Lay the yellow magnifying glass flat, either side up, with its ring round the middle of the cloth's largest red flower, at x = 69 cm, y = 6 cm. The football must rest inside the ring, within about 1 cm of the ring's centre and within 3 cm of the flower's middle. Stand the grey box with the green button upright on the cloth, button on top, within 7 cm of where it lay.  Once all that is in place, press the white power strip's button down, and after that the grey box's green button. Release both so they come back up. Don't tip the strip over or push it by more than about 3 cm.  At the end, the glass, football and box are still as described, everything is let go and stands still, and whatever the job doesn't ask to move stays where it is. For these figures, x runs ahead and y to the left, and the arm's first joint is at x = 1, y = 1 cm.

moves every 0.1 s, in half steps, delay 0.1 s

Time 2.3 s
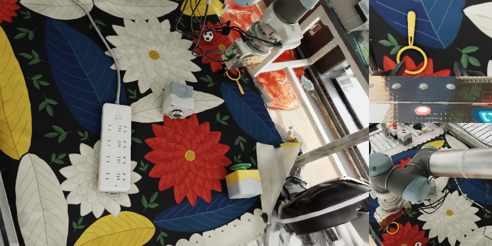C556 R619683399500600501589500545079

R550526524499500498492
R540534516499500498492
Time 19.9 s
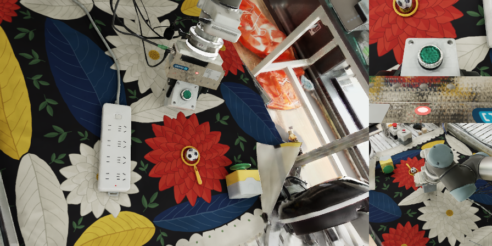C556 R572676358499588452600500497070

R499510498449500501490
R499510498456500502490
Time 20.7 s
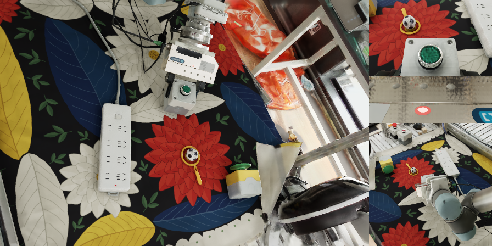C556 R572678357498564423600500498070

R500510500
R500520500
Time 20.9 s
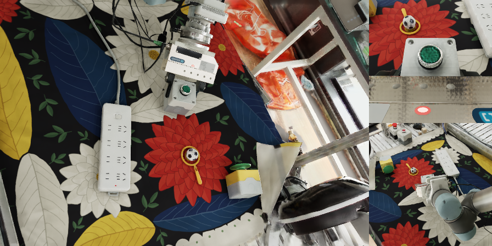C556 R572678357498564423600500497070

R500522500
R499514503
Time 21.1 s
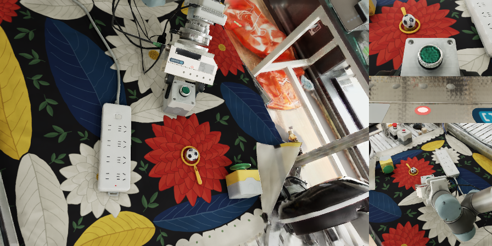C556 R572680357498563423600500497070

R499506503500500500523
R499502503500500500523
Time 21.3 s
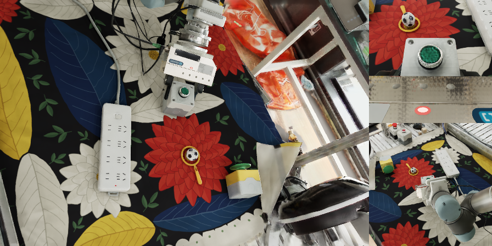C556 R572680357498563423600500497072

R500502500500500500517
hold
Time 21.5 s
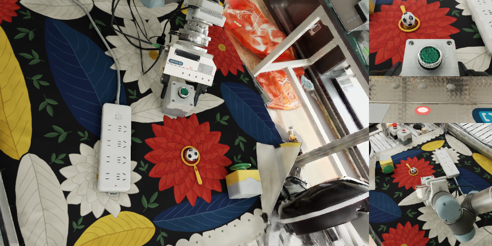C556 R572680357498563423600500497090

hold
hold
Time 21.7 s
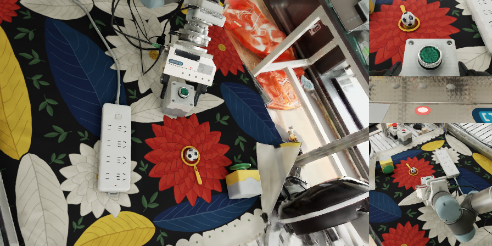C556 R572681357498563423600500497091

hold
R500472509
R501446515
R492404520505494502500
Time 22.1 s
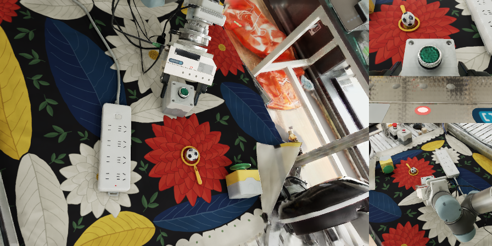C556 R572678358498564423600500497091

R484386517510488506500
R453416492527468513481
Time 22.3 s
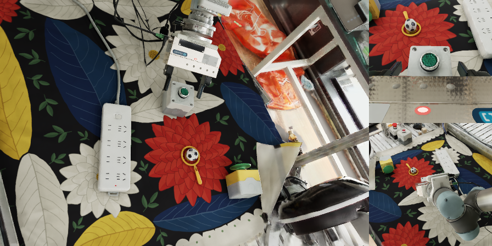C556 R571670360499565424600501499091

R432464468540454520481
R411502449549444525470
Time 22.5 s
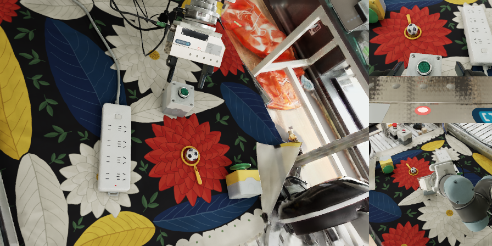C556 R567663359503572430599505510079

R416504451549442525480
R415508452549442526471
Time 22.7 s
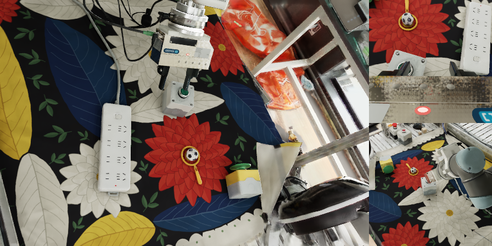C556 R559663355508582444595510529060

R414508450549442525480
R412512451549442525471
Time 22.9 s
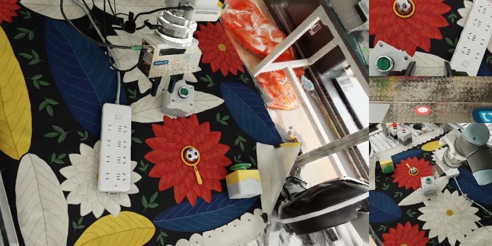C556 R552664350510591459587512548041

R412514451549442525480
R421538455544448525479
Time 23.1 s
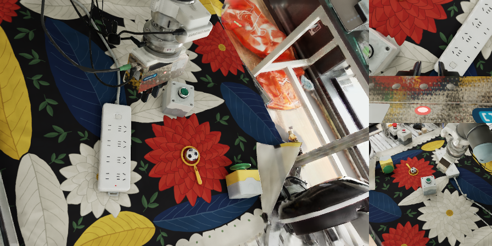C556 R544665346509597476576509565022

R427562459540452522488
R454572476525470514490
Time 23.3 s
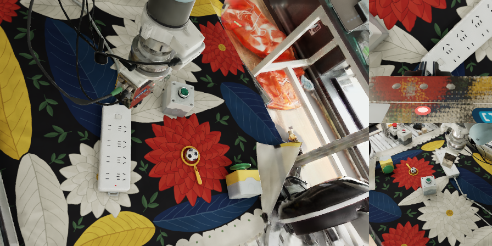C556 R536669342504599491563505578006

R475564486513484507500
R493538499
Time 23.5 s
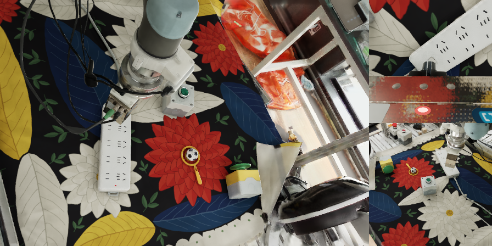C556 R532675339500600499555501583000

R497518499
hold
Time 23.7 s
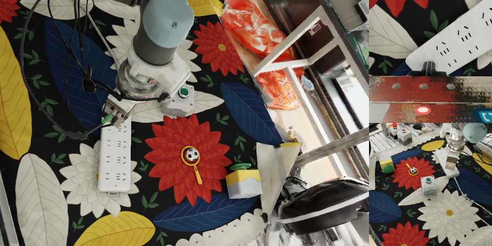C556 R532679339500600500554501584000

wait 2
R500508500
R498518501
R498518501
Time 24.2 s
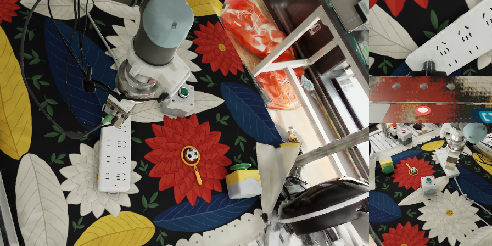C556 R532679339500600499554501584000

R498512501
R500506500
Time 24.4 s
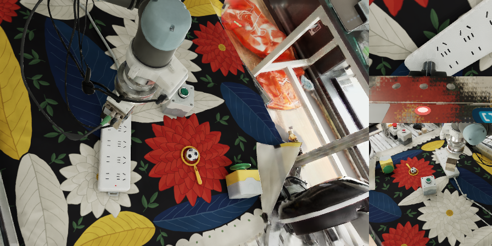C556 R532681339500600499554501584000

R500506500
R500506500
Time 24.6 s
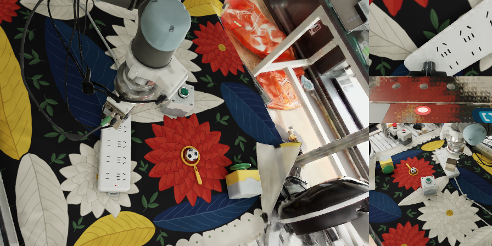C556 R532682339500600499554501584000

R500504500
R500504500
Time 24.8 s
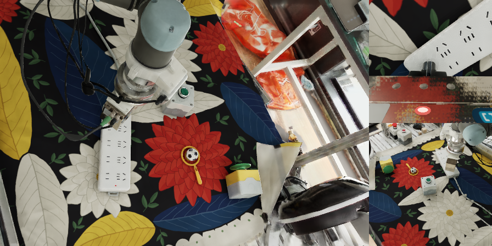C556 R532682339500600499554501584000

R500504500
R500504500
R500504500
R500504500
R500504500
R500504500
R500504500
R501478502
R503452501
R522410511
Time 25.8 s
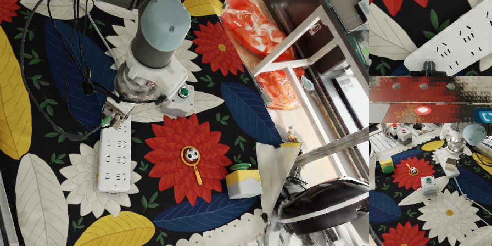C556 R532680339500600500554500584000

R540388517
R578402539
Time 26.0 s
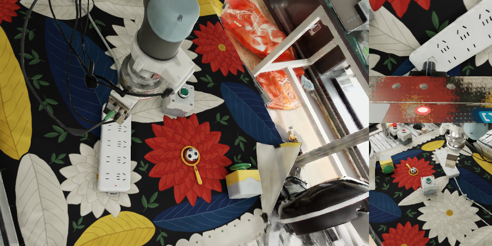C556 R534672340500600500555500584000

R602432549
R621470561
